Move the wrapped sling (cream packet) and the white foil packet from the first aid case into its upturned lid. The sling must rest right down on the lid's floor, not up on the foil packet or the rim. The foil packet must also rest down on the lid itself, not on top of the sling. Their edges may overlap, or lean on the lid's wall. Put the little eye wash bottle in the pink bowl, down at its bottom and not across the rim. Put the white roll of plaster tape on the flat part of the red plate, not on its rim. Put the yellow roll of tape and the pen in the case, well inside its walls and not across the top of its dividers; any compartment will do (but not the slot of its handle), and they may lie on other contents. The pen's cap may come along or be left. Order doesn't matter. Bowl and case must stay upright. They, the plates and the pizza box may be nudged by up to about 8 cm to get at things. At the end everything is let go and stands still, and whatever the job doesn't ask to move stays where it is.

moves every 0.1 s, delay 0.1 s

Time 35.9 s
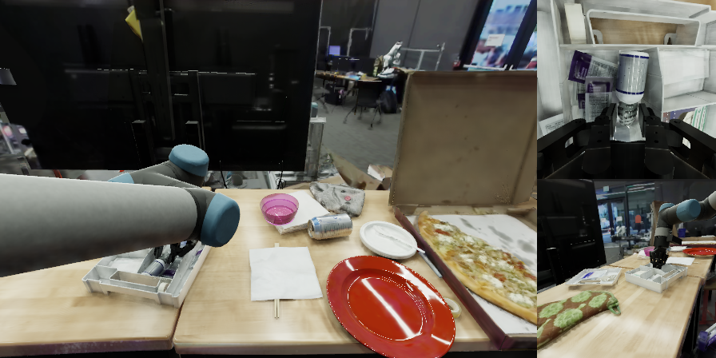C528 R437625371466594505407466517026

hold
R500499500500500500477
R500499500500500500477
R500499500500500500477
R500500500
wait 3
R501491501
R502482502
R505466503499499494490
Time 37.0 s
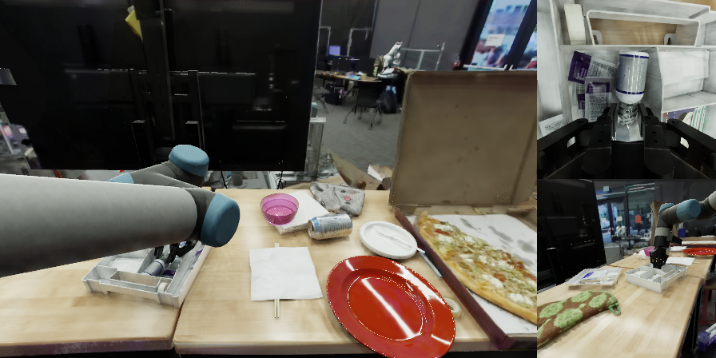C528 R437624371466594505408466517023

R508453505499498488490
R513442508497498480490
R516434510497498475490
R514447508497499479490
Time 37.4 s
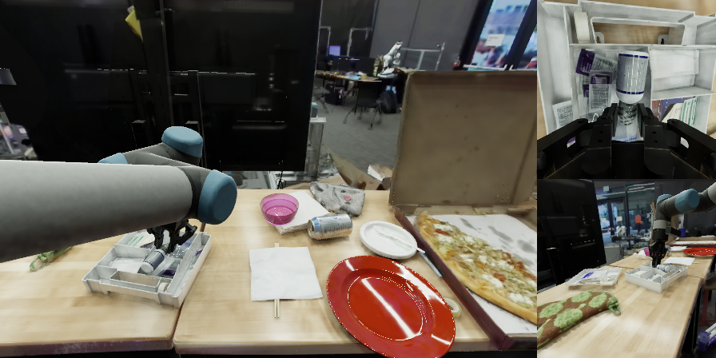C528 R439615372474596503405474516023

R510461506498499485490
R506476504499500491490
R503487502500500495490
R502492501
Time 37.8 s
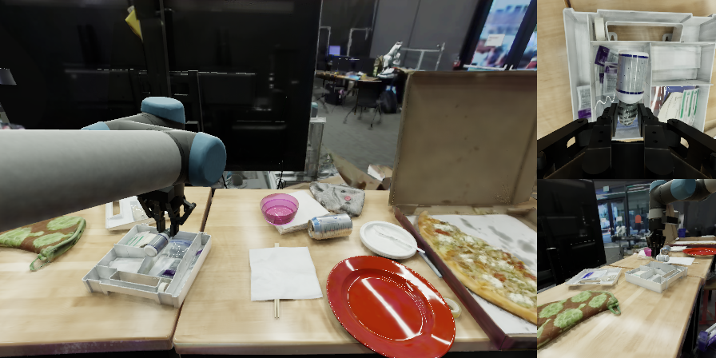C528 R441605373488599501402488516023

R501495501
R501497501
R500498501
hold
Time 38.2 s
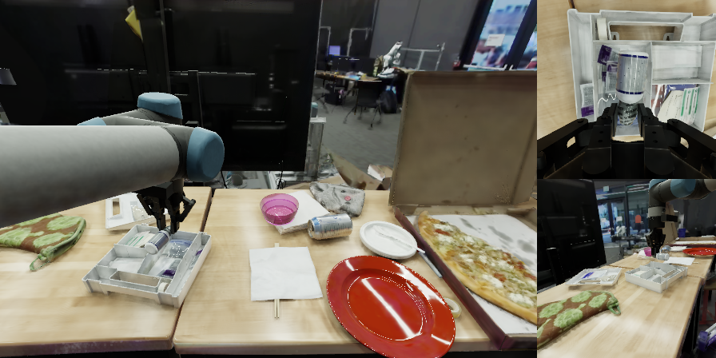C528 R442604374490599501402490516023

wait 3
R502500503501499501490
R508498510502497502490
R518496522504493503490
R530493536507489504490
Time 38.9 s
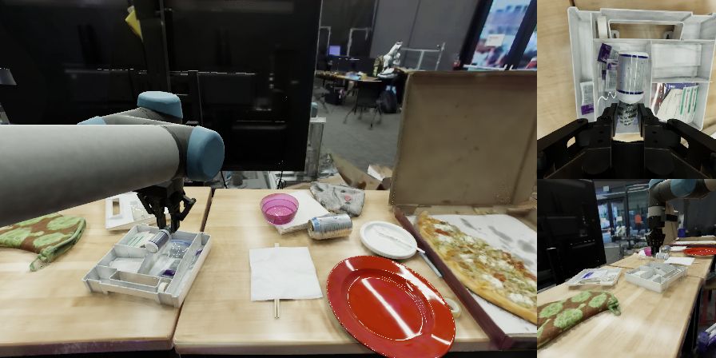C528 R442603375489599502402489514023

R544490549510484505490
R558488560514481505490
R572486568517477505490
R585486572520475504490
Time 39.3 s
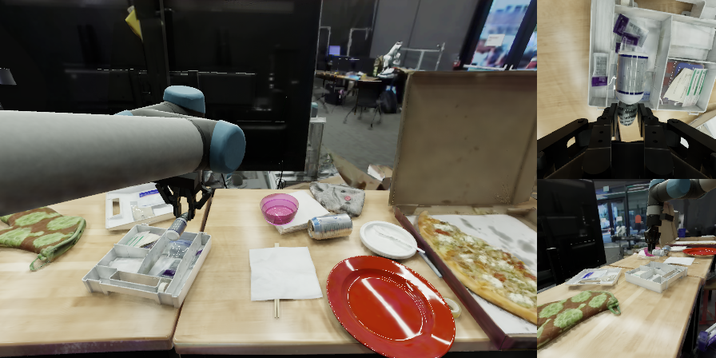C528 R451601385485599508401485502023

R596486573522474502490
R604488570523473500490
R609489565523474498490
R610491557523475496490
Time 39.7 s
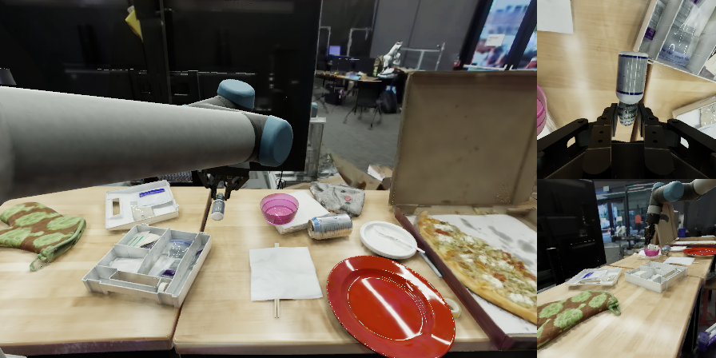C528 R475596405479595523404484475023

R606493548522477495490
R597495538520480495490
R582498529516484495490
R562500520512488496490
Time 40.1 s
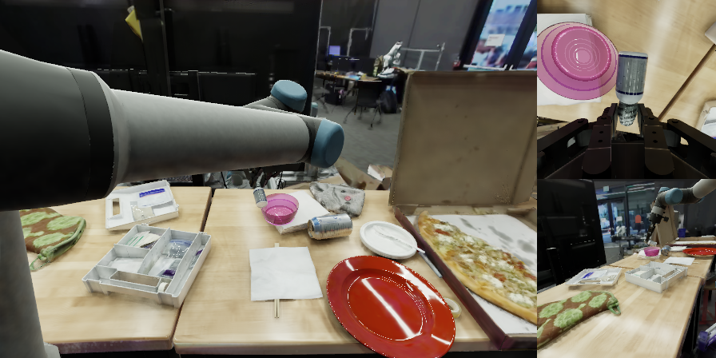C528 R499594417477590536411494456023

R541501512508493497490
R525502507504496498490
R514503503502498499490
R507503501
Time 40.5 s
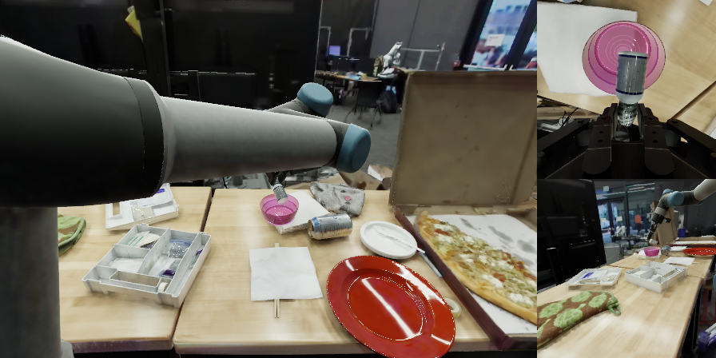C528 R509594420477589540413500450023

R504503501
R503503500
R502503500
R502502500
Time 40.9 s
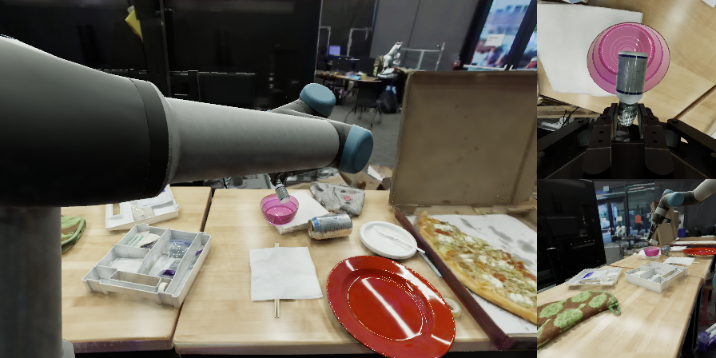C528 R509594420477588540413500450023

hold
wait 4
R500516501
R501544501
R501559501
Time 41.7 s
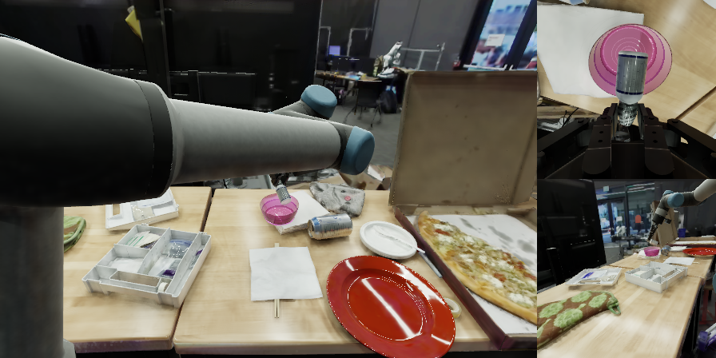C528 R510596420477588540413500450023

R501553500
R500539500
R499523499
R499513499
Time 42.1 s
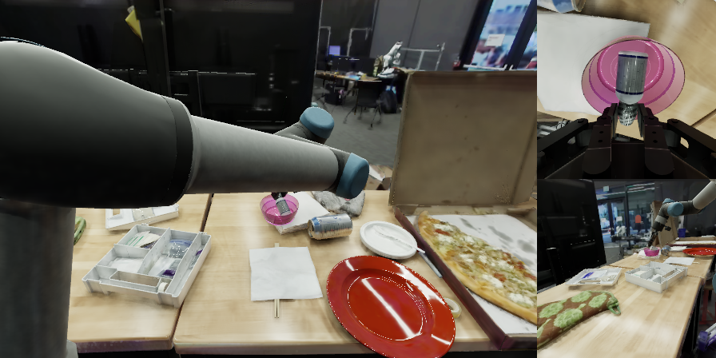C528 R510608420477588540413500450023

R499507499
R499504499
R499503499
hold
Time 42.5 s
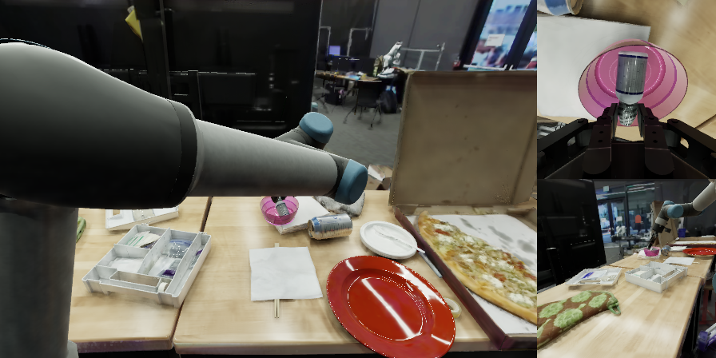C528 R510609420477588540413500450023

hold
hold
hold
hold
R500498500500500500514
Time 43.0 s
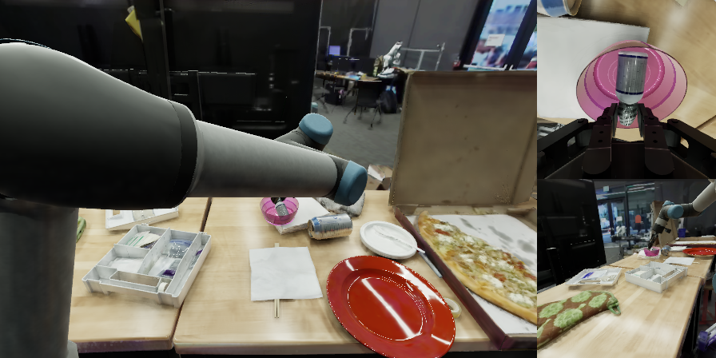C528 R510610420476589540413500450023

R500497500500500500511
R500487500500500500511
R501477500500500500511
R502456497494504497508
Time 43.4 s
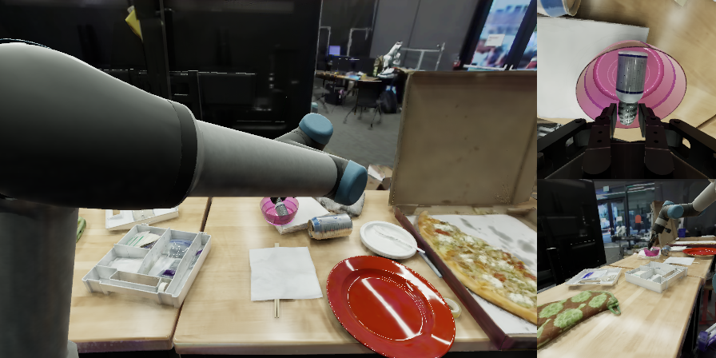C528 R510609420476589540413499450030

R503438494488508494500
R503423491482512491500
R502414489478514488500
R501431490482511490500
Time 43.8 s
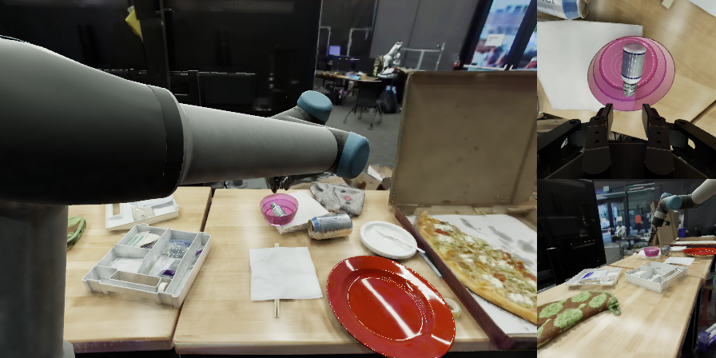C528 R511595419483593531410498456034

R500450493488508493500
R499469495493504495500
R499482498497502497500
R498489499
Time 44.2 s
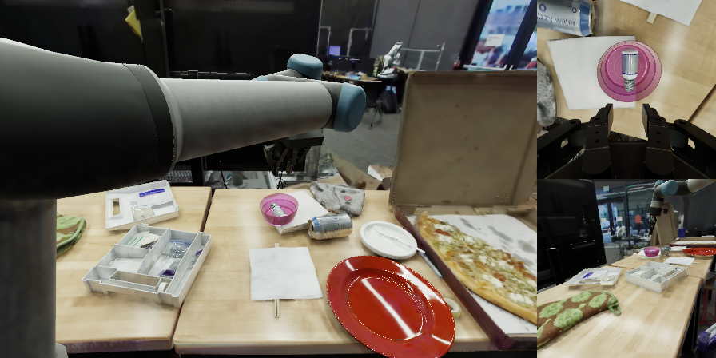C528 R512585417490597522408499462034

R498492500
R498494500
R499496500
R499498500
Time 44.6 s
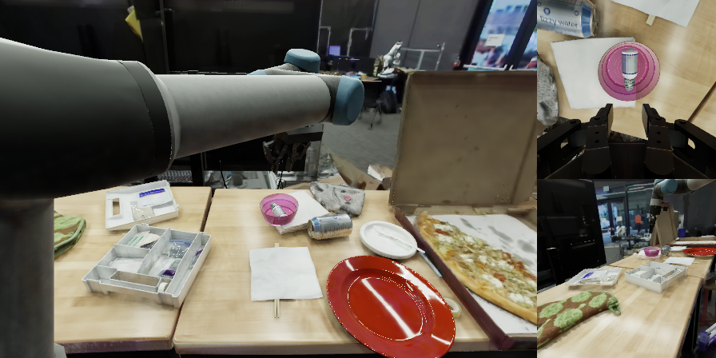C528 R511583417491597521407500462034

hold
hold
hold
R500502500
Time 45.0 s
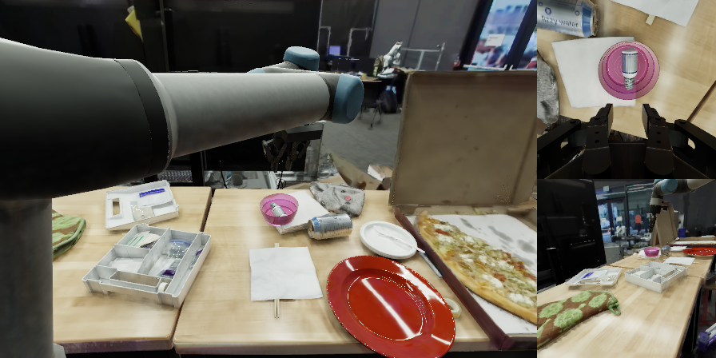C528 R511582417491597522407500462034

R501502500
R501502500
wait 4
R497505497498501501500
R486514490494504503500
R469528479487508506500
R449542464478512509500
R429553447469516510500
R413560428461519510500
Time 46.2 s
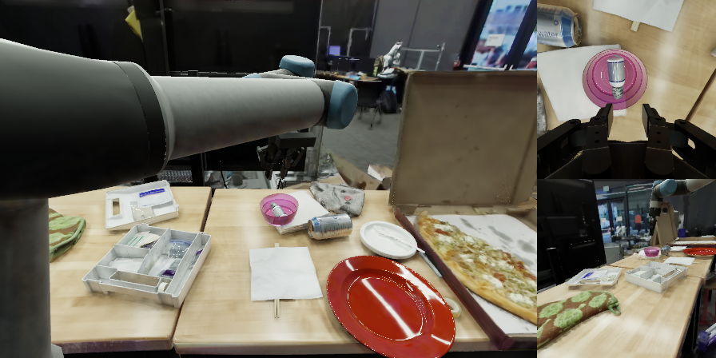C528 R505588412488598513406493468034

R429547439468515507500
R423547426463516504500
R419544414459516501500
R413542398453517497500
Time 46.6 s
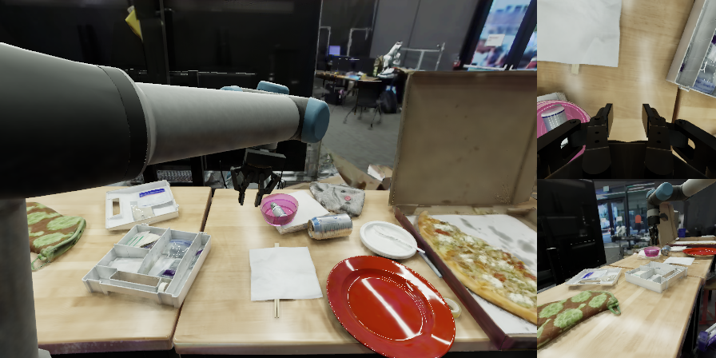C528 R487602396481597486403479486034

R431530416462513497500
R432524409460511493500
R438517407460509490500
R440513403460507488500
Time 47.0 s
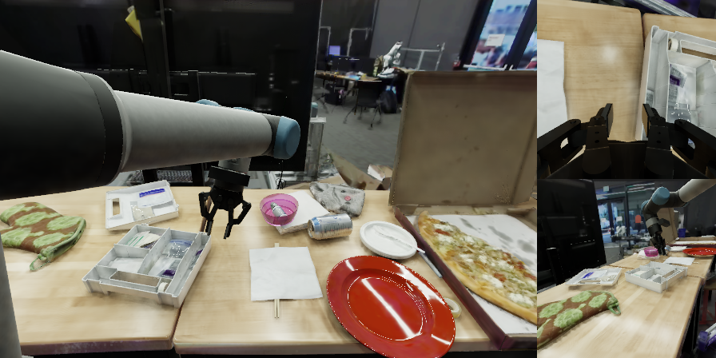C528 R467611372479586453402480507034

R447507406461505486500
R457503418467503486500
R469499438475501489500
R481498459484500492500
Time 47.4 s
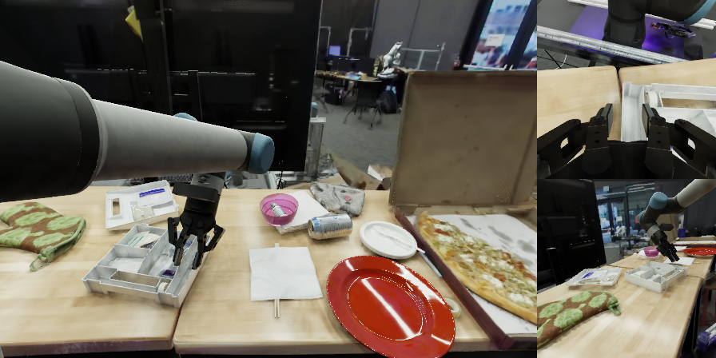C528 R456613352484571432401492515034

R489497476491500495500
R494498487495500497500
R497498494
R498498497
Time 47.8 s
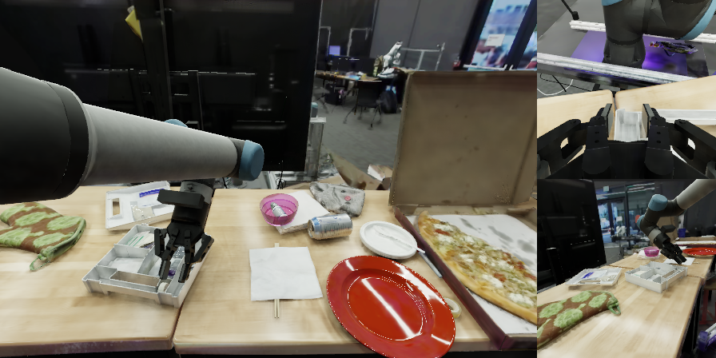C528 R452613345487564425401499516034

R499498498
R499498499
hold
hold
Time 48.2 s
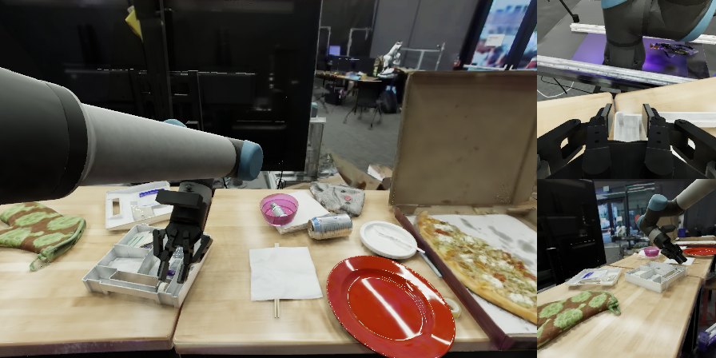C528 R452613344488564424401500516034

hold
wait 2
R501503501501500500524
R501506501501500500524
R501508501500500500524
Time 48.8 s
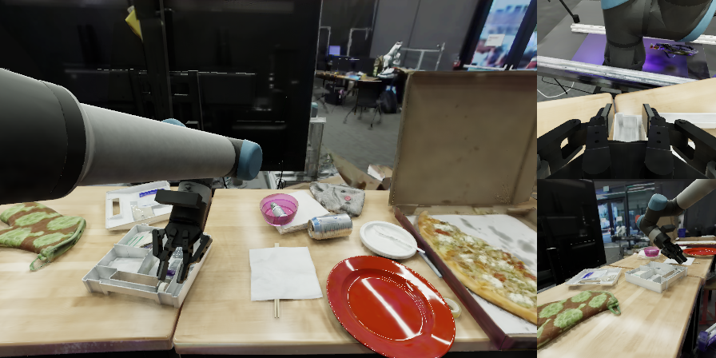C528 R452613344488564424401500516034

R500509500500500500524
R500509500500500500512
R500509500
R500509500
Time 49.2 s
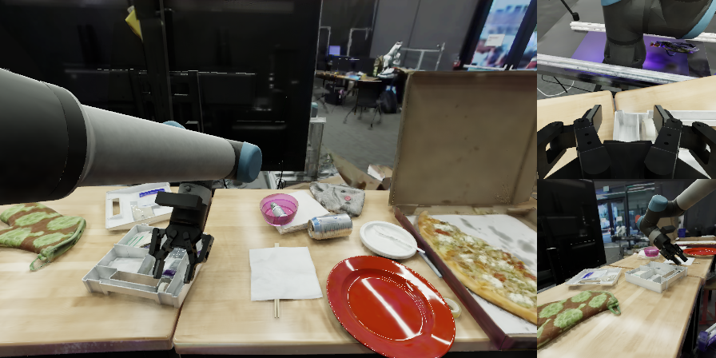C528 R452614344488564424401500516058

R500508500
R500508500
R500508500
R500508500
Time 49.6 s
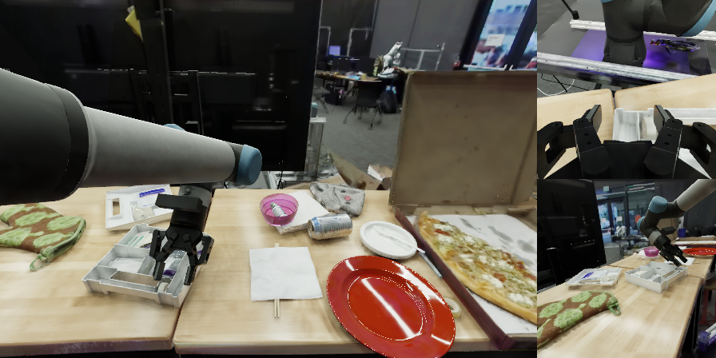C528 R452616344488565425401500516058

R500507500
R500507500
R500507500
R500507500
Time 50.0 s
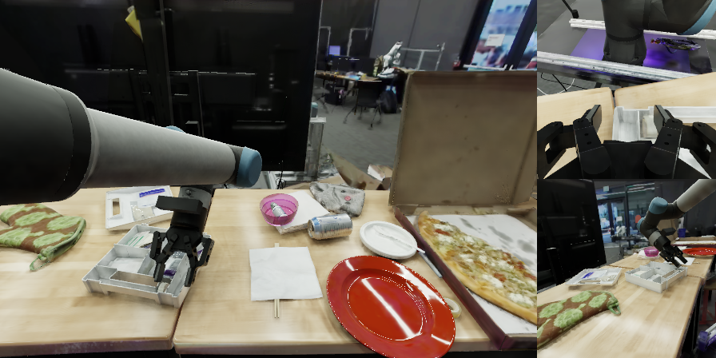C528 R452617344488565425401500516058

R500507500
R500507500
R500507500
R500506500
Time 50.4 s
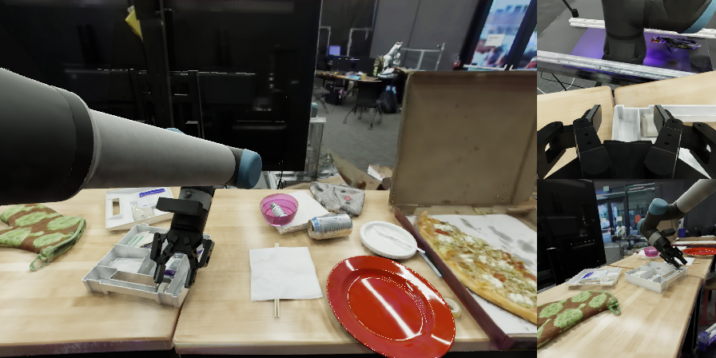C528 R452618344488565425401500516058

R500506500
R500506500
R500505500
R500504500
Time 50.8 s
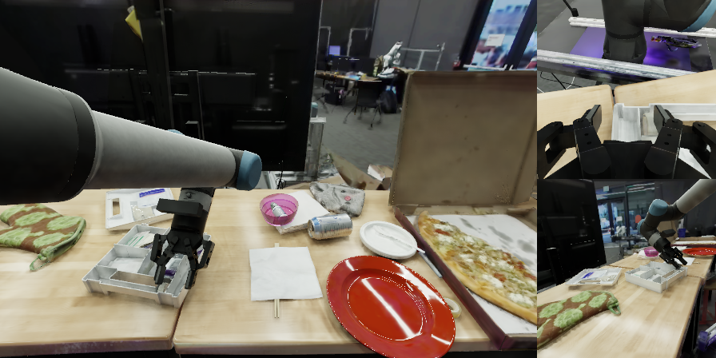C528 R452619344488565425401500516058

R500504500
R500503500
R500503500
R500502500
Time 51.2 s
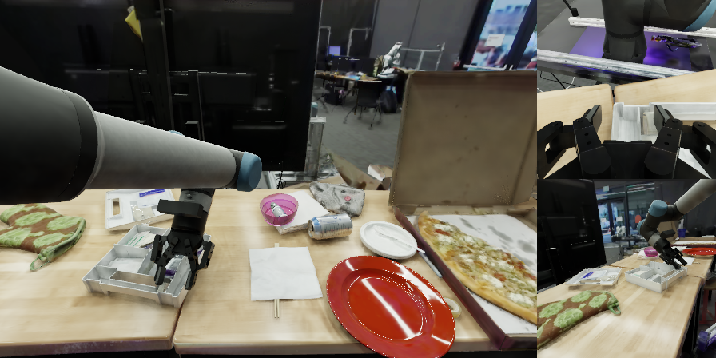C528 R452619344488564424401500516058

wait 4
R501501500
R502501499
R503501499
R504501499
R506501499
R506500500
R506500500
R506500500
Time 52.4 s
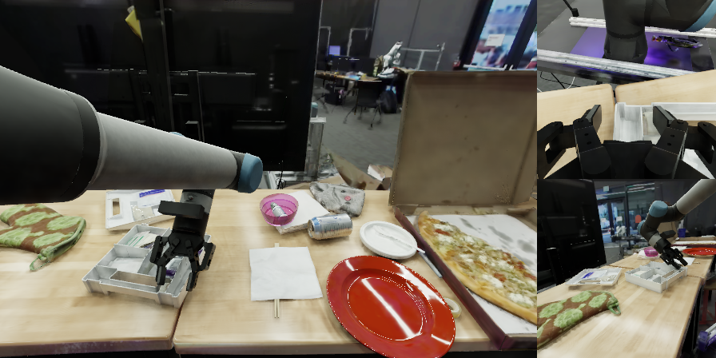C528 R453620344488564424401500516058

R505497500
R504495500
R502491501
R501488502
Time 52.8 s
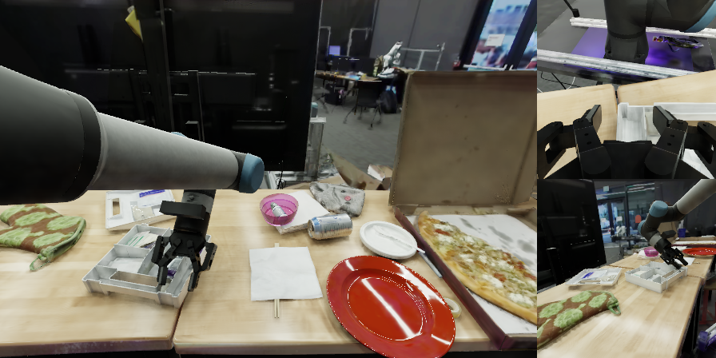C528 R453619344488564424401500516058

R498487504
R497487505
R497490505
R497492504
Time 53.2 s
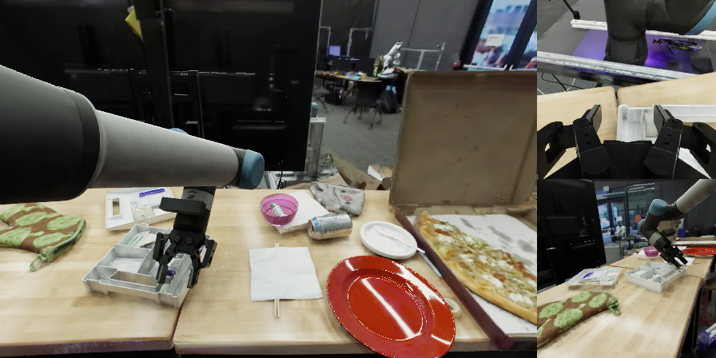C528 R453617344488563424401500516058

R498494503
R499495502
R499496501
R500497501
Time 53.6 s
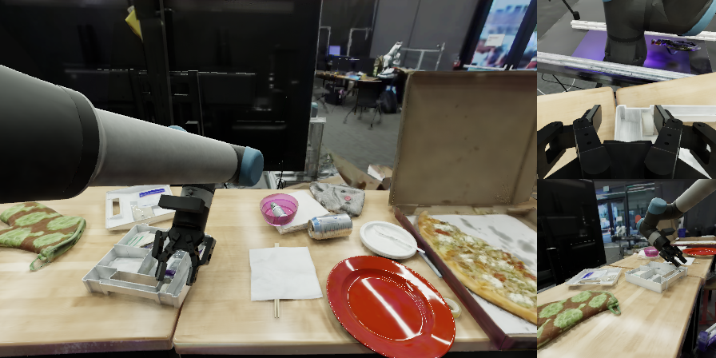C528 R453616345488564424401500516058

R500497501
R500498501
hold
hold
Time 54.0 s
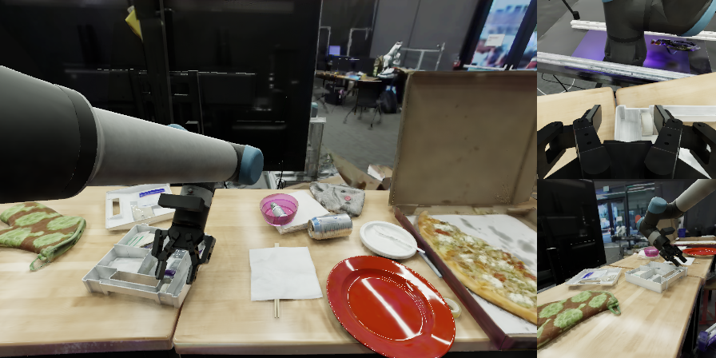C528 R453616345488564424401500516058

hold
hold
hold
R496500502500500501463
R492499504500500502463
